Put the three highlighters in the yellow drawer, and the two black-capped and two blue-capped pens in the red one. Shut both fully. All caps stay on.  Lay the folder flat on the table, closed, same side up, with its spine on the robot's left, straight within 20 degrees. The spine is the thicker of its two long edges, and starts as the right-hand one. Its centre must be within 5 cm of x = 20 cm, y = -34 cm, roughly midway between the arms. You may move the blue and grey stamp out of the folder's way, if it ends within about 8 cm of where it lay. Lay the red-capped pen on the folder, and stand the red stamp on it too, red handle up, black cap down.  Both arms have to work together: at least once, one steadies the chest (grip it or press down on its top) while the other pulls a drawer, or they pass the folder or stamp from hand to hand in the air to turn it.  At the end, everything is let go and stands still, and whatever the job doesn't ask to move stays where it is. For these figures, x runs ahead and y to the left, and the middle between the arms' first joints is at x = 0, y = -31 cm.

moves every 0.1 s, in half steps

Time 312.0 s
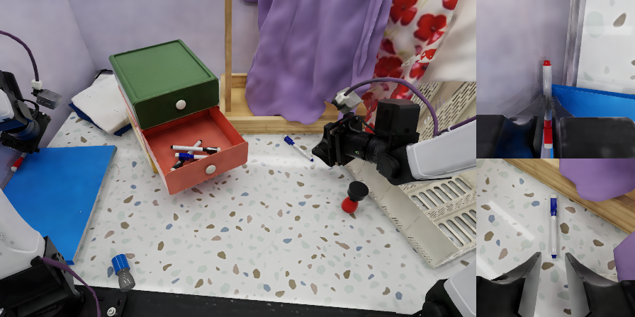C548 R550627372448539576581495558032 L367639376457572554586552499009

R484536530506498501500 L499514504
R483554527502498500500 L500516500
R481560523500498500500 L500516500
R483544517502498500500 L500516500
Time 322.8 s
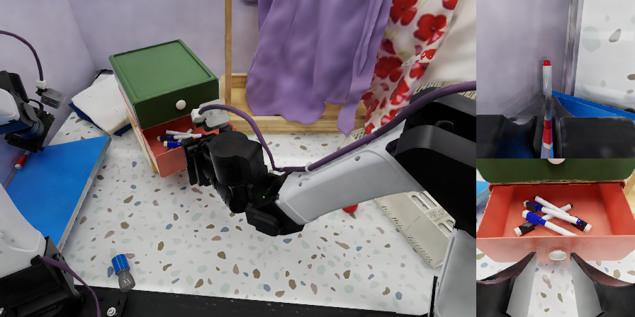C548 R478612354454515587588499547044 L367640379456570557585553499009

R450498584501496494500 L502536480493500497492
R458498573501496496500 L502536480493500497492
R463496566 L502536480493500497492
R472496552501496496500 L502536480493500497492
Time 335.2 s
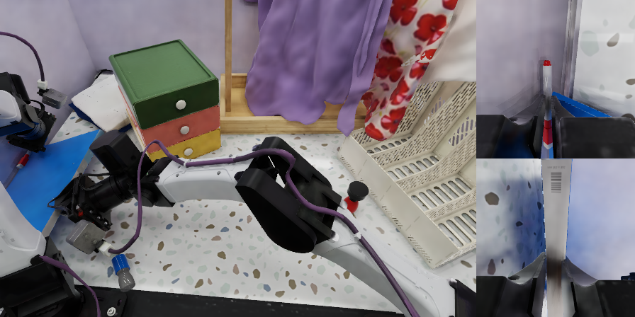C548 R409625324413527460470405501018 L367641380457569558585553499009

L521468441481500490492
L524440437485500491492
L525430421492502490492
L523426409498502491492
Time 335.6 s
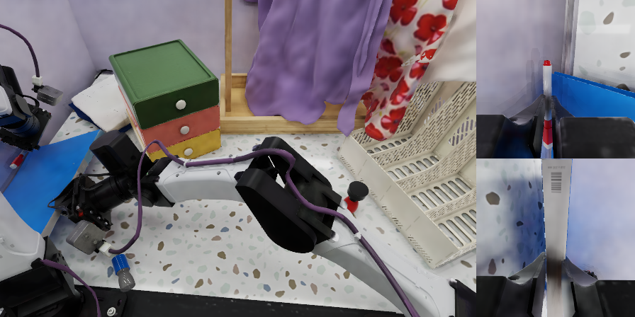C548 R409625324413527460470405501018 L369633374458573555586551498009

L525450364494500487492
L530474331489500482492
L537488314486502477492
L541490312488504477492
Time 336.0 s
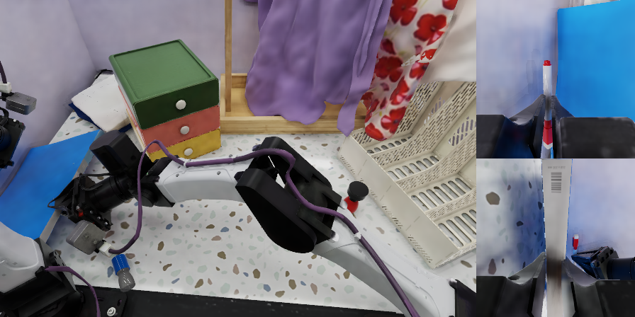C548 R409625324413527460470405501018 L370627354459575552588547502009

L548490320490508476492
L555494323492512476492
L561498326493512474492
L566502331493514472492
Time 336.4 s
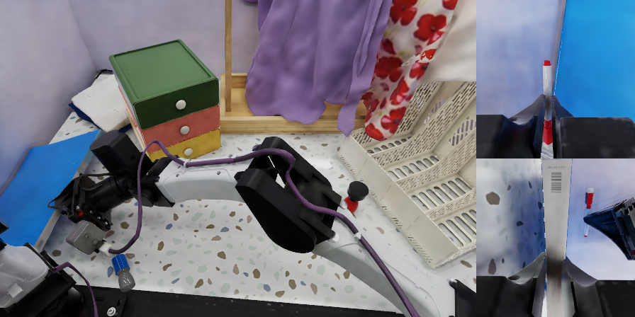C548 R409625324413527460470405501018 L370621327460577550590542507009

L569504336494510468492
L571504340494506466492
L573500351494506464492
L568484366496506465492
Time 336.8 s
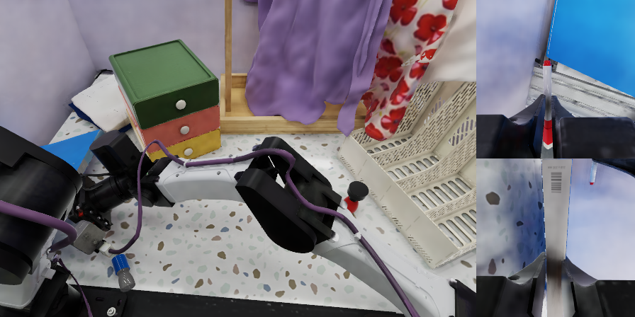C548 R409625324413527460470405501018 L373619294464584542593532516009

L559474371500502467492
L555476370503496464492
R504496501496500497490 L549478381504492466492
R508494500495500495490 L542480396507492471492
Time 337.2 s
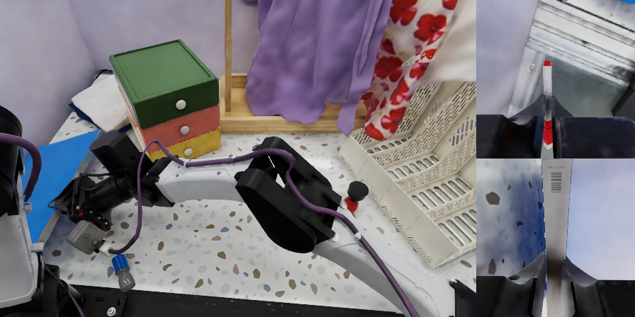C548 R409625324413527460470405501018 L374614268470589534594521529009

R514470501493500493490 L538482440510498479492
R520446502494502491490 L536486468509500483492
R526406503494502491490 L538492501509506485492
R530368504497502495490 L538496515508506487492
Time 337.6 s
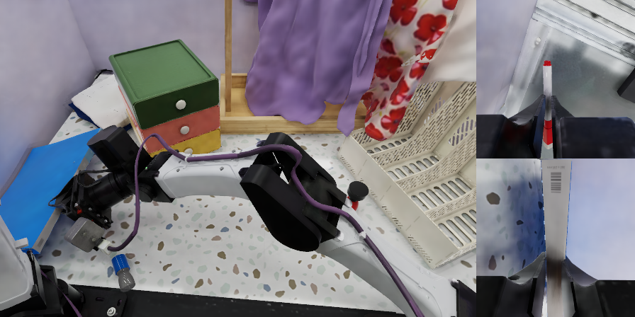C548 R411623323414531460465406502018 L374613259472590534593517532009

R528338501502500502490 L535496521508506489492
R524314500506500511490 L533496520508504489492
R518298503516498521490 L531496520508504489492
R513284507525498531490 L531496520508504491492
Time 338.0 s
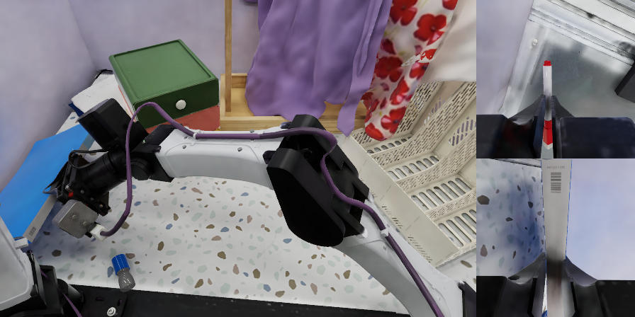C548 R415611322415536460459409504018 L375613260473590535594516531009

R511262518535502543490 L527496519508504491492
R511244527541508552490 L521496516505502493492
R524242547540518556490 L516496511
R535248565538528558490 L509496506
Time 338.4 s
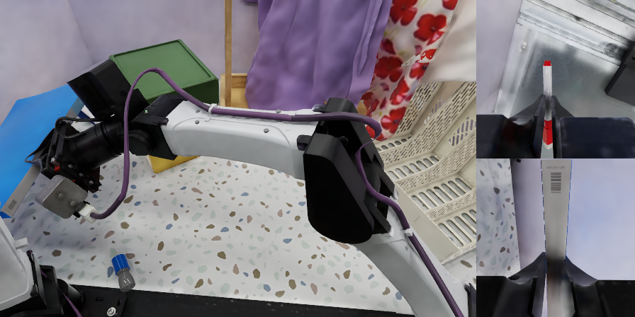C548 R417588325410531468469405495018 L378612262478590538595511530009

R557278586530540556490 L504496503
R573312601521550553490
R588344608513558551490
R594354609508562554490
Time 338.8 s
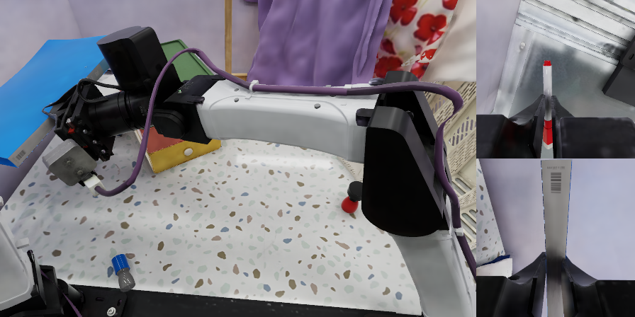C548 R427575337403522492478403494018 L379612262478590538595511530009

R608366599509562559490
R619368591513562563490
R620392577517554560490
R614412566520548555490
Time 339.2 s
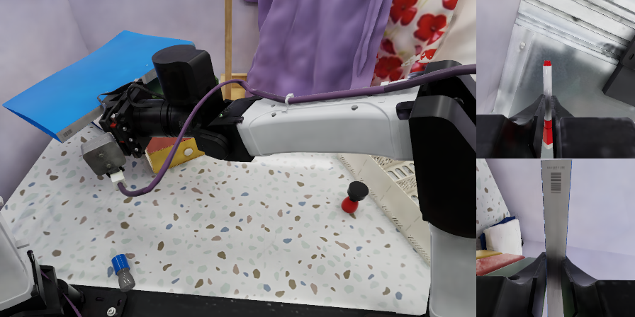C548 R444578348403514519486401501018 L379612262478590538595511530009

R584430550519534548490
R559446535519524542490
R532456522516514535490
R519474516511508528490
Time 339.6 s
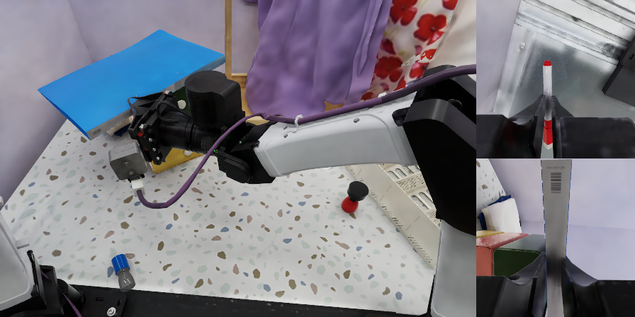C548 R452582352405506530493400499018 L379612262478590538595511530009

R512484514508506522490
R505494515507504520490
R503498517505504515490
R503502517503504515490
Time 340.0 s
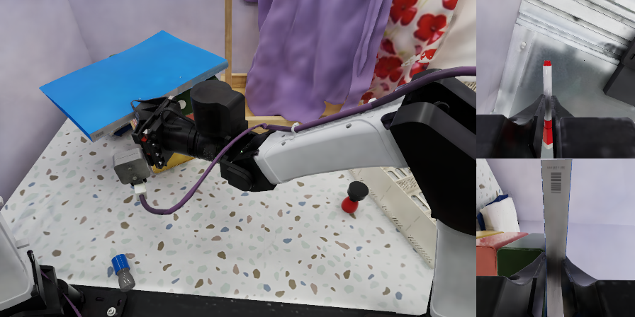C548 R452583352405503531496400498018 L378612262478590537595511530009

R503500515502504513490
R503500515502502511490
R503498515500502510490
R503498515500502508490
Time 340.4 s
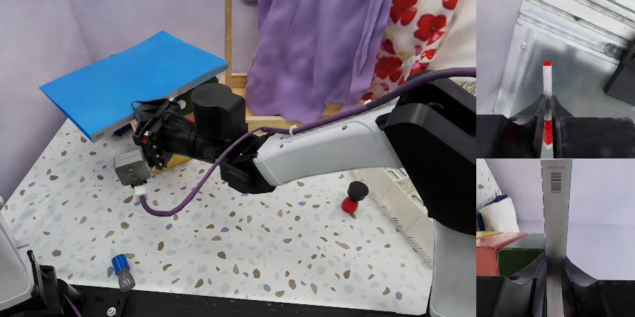C548 R452584352405501531497400497018 L378612262477590537595512530009

R503498515500502508540
R503498515500502508540
R503498515500502508540
R502506513499502506533
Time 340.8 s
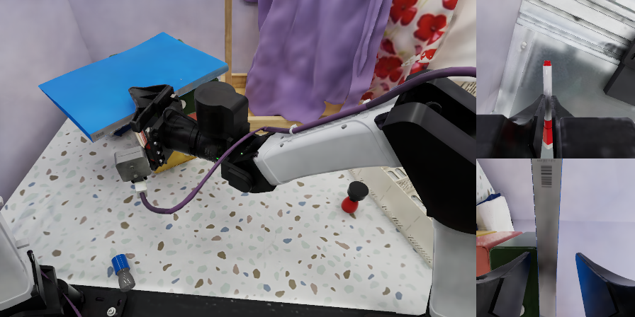C548 R453582354405497532501400495063 L378612262477590537595512530009

R499514506496502501530
R498512502496500499519
R498506498
hold
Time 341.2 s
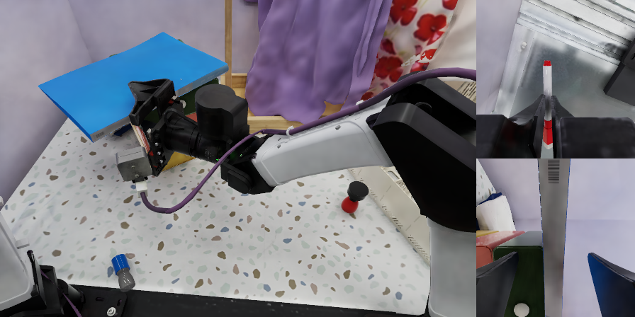C548 R453583354405497533502400496087 L378612262477590537595512530009

hold
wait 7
R495500483500486500500
R488498465502472500500
R493500448502456500500
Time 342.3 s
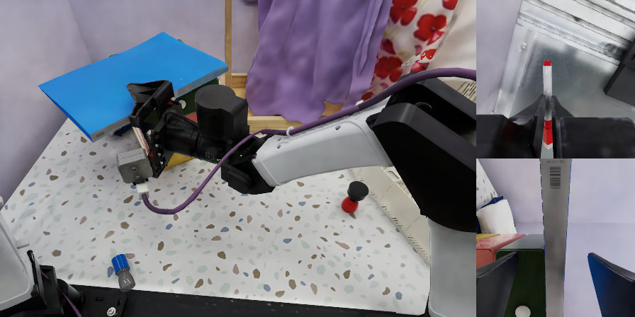C548 R452584352404498528501400497087 L378612262477590537595512530009

R503502440502446500500
R513502439500438500500
R518492438502434502500
R510478445503432505500
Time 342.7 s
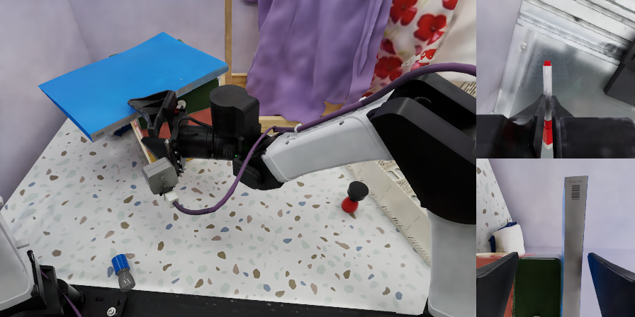C548 R453589348400501508499400500087 L378612262477590537595512530009

R506476448503432505500
R496474467503440505500
R486474489503450505500
R480486500502464502500
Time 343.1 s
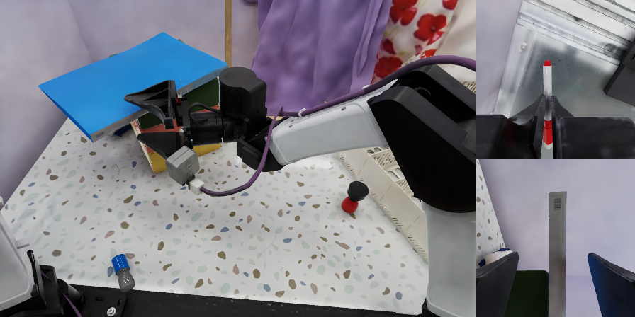C548 R453584345402497480503400498087 L378612262477590537595512530009

R481502505500474498500
R481504505498482498500
R482500507498488498500
R484496511500492498500
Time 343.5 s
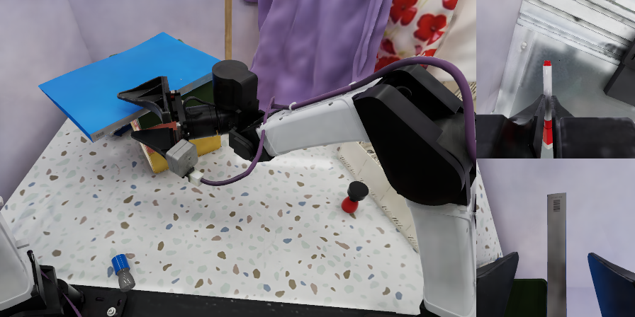C548 R450584346404497473504400498087 L378612262477590537595512530009

R485496514500494498500
R488498512
R492500511
R495504507
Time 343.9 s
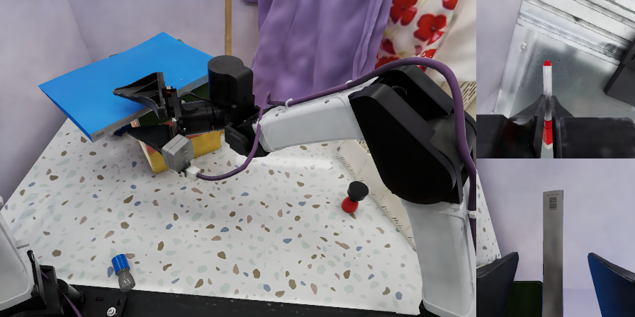C548 R449583347404497472503400498087 L378612262477590537595512530009

R497504506
R497502506
R499500506
R499500506500496500460
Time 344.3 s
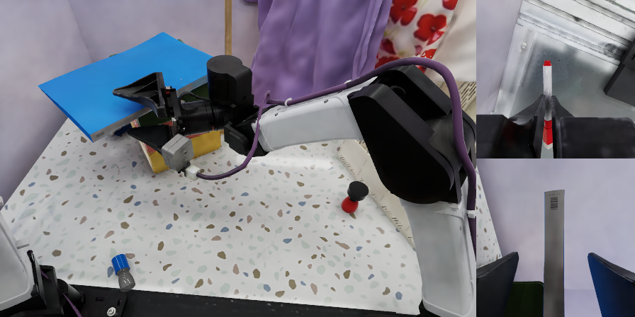C548 R448583348404497472503400498082 L378612262477590537595512530009

R499502504500498500460
R500502502500498500460
R500502498500498500460
R498500498502498500460
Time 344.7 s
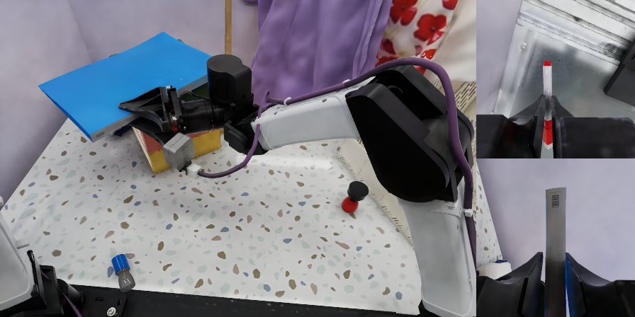C548 R448584348404498471503400499023 L378612262477590537595512530009

R500498500502500500473
R500498500502500500484
R500498500500500500484
R500498500500500500484
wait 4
R500496502500502498490
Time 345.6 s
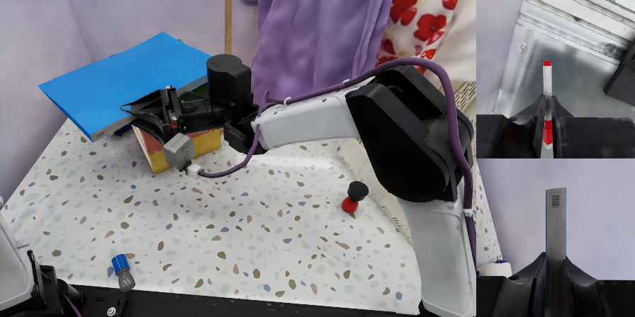C548 R448584348404498471503400499018 L378612262477590537595512530009

R499492506501504496490
R498468512510514500490
R499442518518522503490
R496426509529536506490
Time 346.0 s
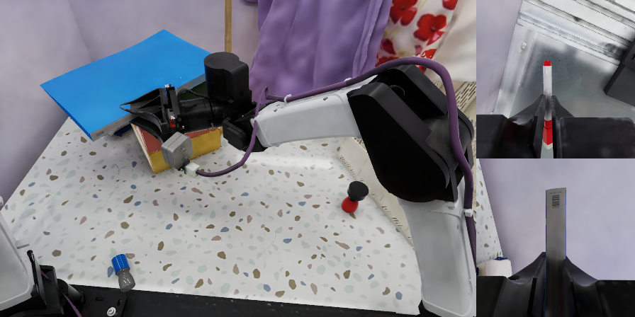C548 R448584350404501474500400496018 L378612262477590537595512530009

R496410501539548509490
R495412481545558508490
R499416459551560508490
R509418461550562507490
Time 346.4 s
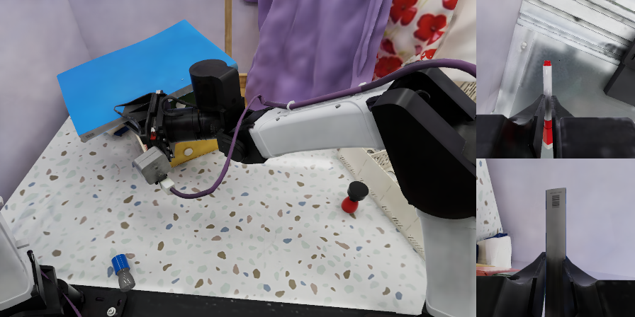C548 R445584346400509496492401486018 L378612262477590537595512530009

R519418475546566506490
R537418507539572507490
R552416528533578508490
R564412538524580513490
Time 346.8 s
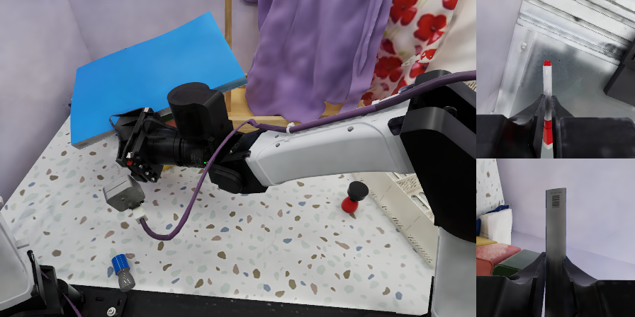C548 R446585344404515524480404479018 L378612262477590537595512530009

R572410542517582515490
R577406537511580518490
R581406533506578521490
R586406530499574526490
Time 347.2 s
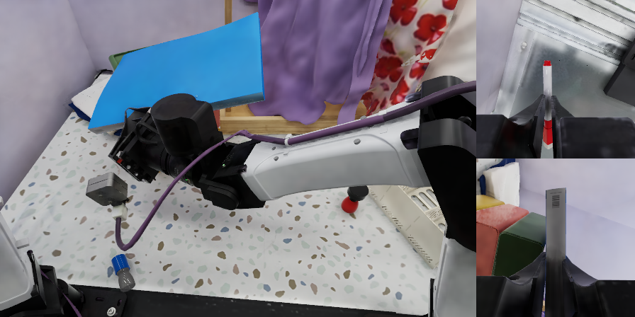C548 R453584348418517554471406485018 L378612262477590537595512530009

R586404528496574530490
R591404525491574535490
R592408521489576539490
R594408511486574544490
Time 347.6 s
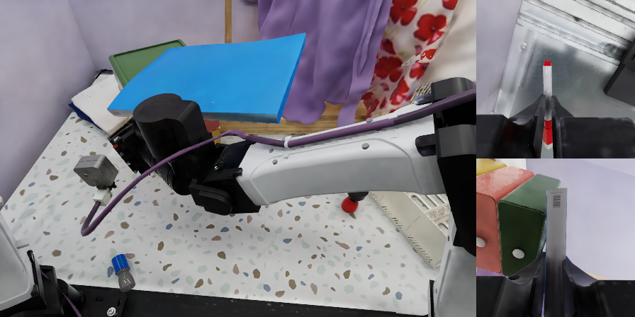C548 R462581351437516576474403499018 L378612262477590537595512530009

R593406501485572548490
R593404493488570553490
R594406487490570553490
R595420481493572548490
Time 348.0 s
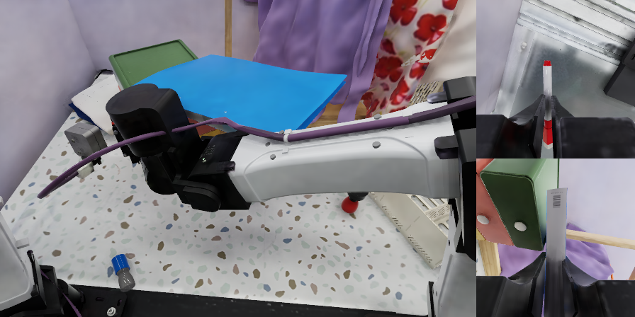C548 R470576351460516590491401513018 L378612262477590537595512530009

R598436478494572542490
R590470474496572532490
R582508473496570520490
R566550476497564506490
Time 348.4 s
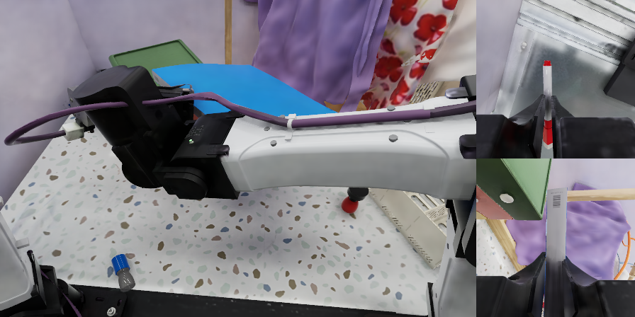C548 R478571349483515597510402517018 L378612262477590537595512530009

R549588479497558495490
R542614481496550487490
R542616483498546487490
R547606486504542491490
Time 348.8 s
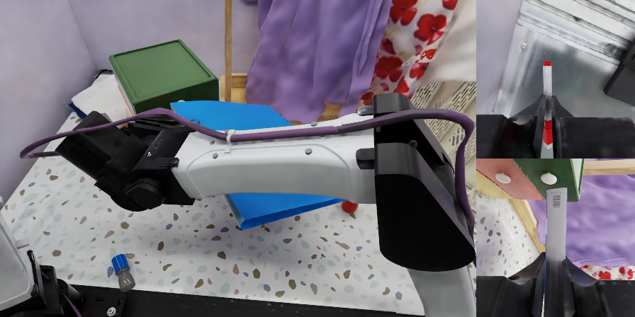C548 R480589348505522597513403522018 L378612262477590537595512530009

R549594489507540495490
R554586494511538498490
R554578496514536499490
R553566502518534499490
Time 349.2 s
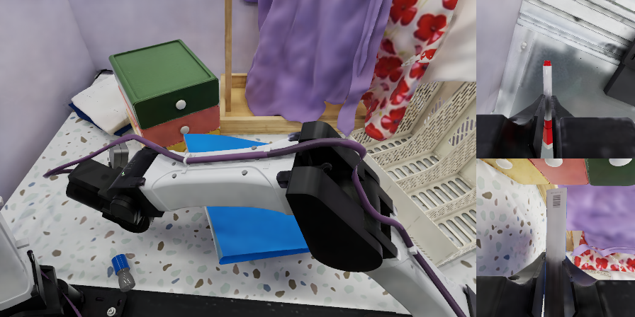C548 R483612346520528594520405524018 L378612262477590537595512530009

R553556508521532498490
R547536511521526496490
R543520510522520492490
R533496508520512490490
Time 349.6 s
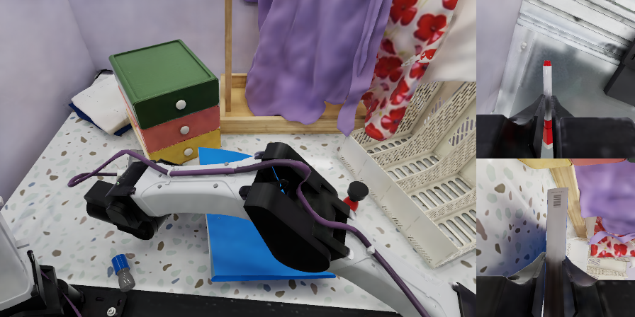C548 R487623348532526591525405518018 L378612262477590537595512530009

R523490506516508493490
R520486504512504492490
R515484505510502492490
R516486503510500490490
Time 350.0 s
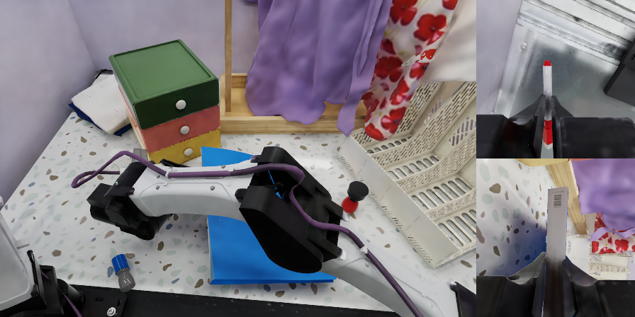C548 R488623348534524591527405515018 L378612262477590537595512530009

R514486503508500489490
R514486503508500489490
R514486503508500489490
R512488502508500489490
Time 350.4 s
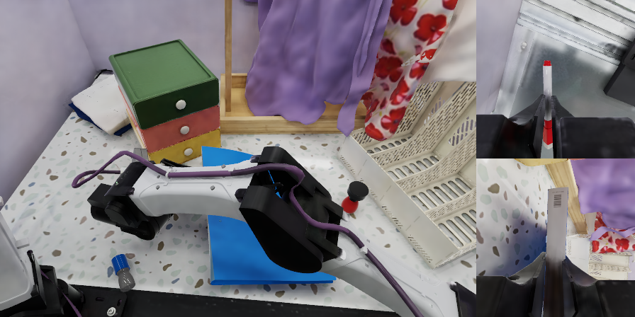C548 R488623348534523591528405514018 L378612262477590537595512530009

R511488504506498489490
R509490504504498489490
R506490501504498489490
R500482502503498494490
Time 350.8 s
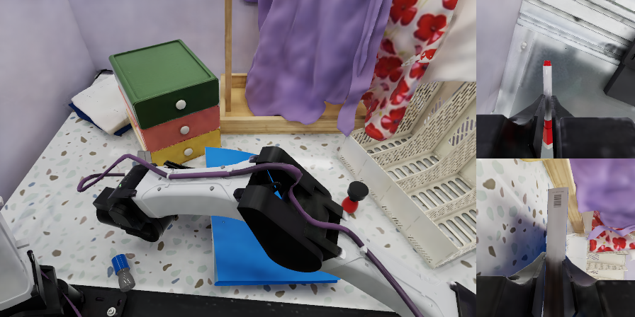C548 R490624348535521591525404513018 L378612262477590537595512530009

R498482502
R496488501
R496490501
R496492501
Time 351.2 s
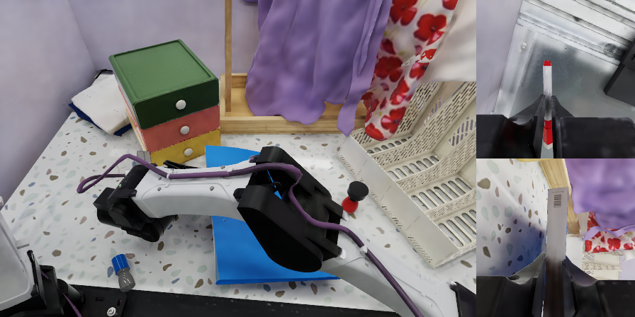C548 R490623348535519592521403512018 L378612262477590537595512530009

R496492499
R496494499
R494494499
R496494499
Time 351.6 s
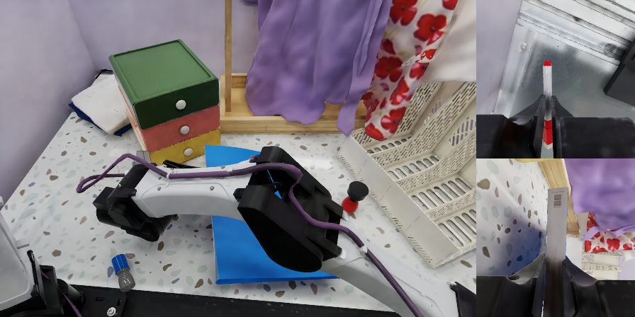C548 R490622348535519592521403512018 L378612262477590538595512530009

R496496499
hold
hold
R491504502497498504490
R481510505495496505490
